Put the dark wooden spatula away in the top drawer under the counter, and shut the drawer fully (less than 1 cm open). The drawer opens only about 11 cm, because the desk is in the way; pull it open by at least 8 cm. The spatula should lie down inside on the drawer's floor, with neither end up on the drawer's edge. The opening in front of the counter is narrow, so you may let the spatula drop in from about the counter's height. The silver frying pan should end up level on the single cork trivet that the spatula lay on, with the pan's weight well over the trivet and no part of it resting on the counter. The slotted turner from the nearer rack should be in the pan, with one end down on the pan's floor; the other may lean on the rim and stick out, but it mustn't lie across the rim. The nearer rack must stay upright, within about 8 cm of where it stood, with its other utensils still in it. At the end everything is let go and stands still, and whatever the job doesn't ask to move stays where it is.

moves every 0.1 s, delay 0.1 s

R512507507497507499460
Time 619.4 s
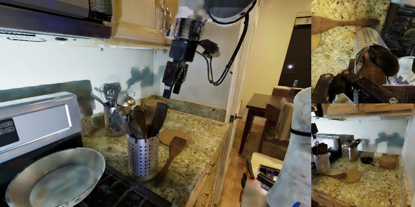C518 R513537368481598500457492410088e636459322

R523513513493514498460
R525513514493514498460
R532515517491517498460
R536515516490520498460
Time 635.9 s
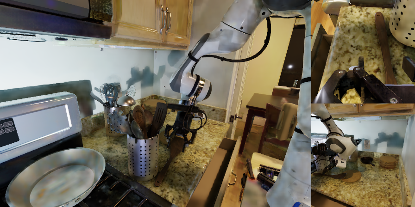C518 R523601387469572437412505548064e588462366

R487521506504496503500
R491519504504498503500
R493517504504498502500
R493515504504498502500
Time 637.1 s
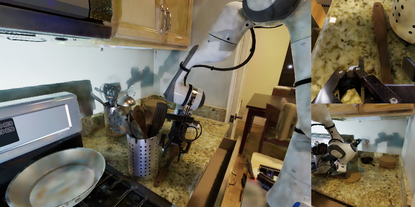C518 R519611385470571436411503545064e581467372

R496503506505499501500
R497502504504498501500
R498501502
R500500502
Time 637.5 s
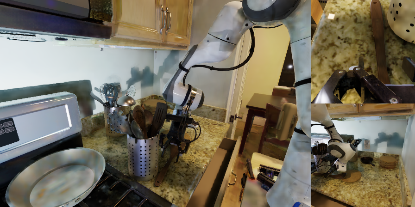C518 R518612386470573439410501544064e581467372

R501500502
R502500502
R502500501
hold
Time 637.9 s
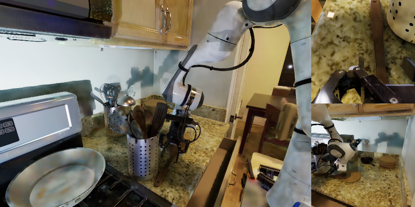C518 R517612387470574439410500544064e581467371

hold
hold
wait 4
R501499499499501500460
R501499499499501500460
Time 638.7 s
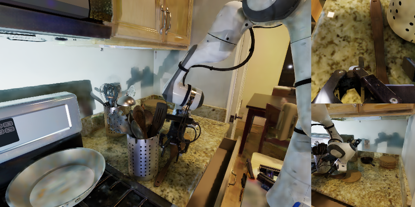C518 R518612387470574439410500544063e581467371

R501499499499500500460
R500499499499500500460
R500499499499500500460
R500499499499500500466
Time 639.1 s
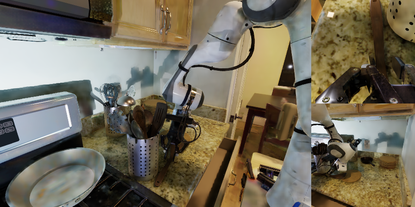C518 R518612387470574439410500544029e581467371

R500499499499500500475
R500499499499500500482
R500499499499500500482
R500500500500500500482
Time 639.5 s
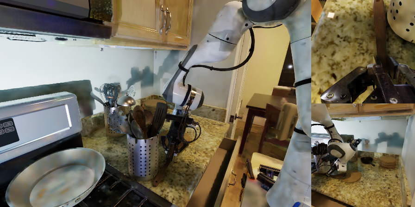C518 R518612387470573439410500544018e581467371

hold
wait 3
R510479501499501499490
R521458502498502498490
R535456500494503494490
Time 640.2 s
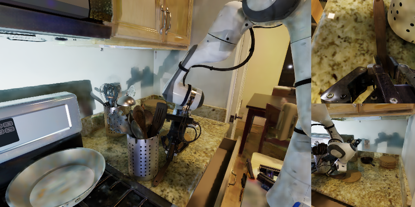C518 R518611387470573438410501544018e582467371

R547461497492504490490
R554471494491505487490
R542483492493503489490
R542490491492503488490
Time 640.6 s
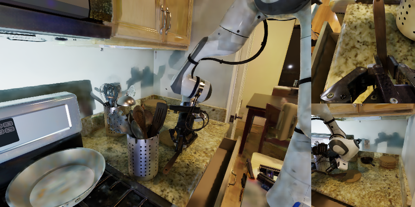C518 R529602387472569433412510547018e588463368

R544492491491503487490
R550492491490504486490
R554491493489505485490
R555491493489505485490
